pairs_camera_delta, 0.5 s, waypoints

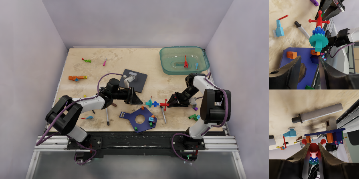R 216 97 938, -48 64 59, 11 72 -69, 18. L 30 73 905, 94 6 33, 33 -1 -94, 36. Camera 954, 0 -48 -87

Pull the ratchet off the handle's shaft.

R: position x=+0 y=+0 z=+0 rotation rx=+0.0 ry=+0.0 rz=+0.0 grip=-18 | L: position x=+15 y=+2 z=-11 rotation rx=+0.5 ry=+4.3 rz=+1.7 grip=-1
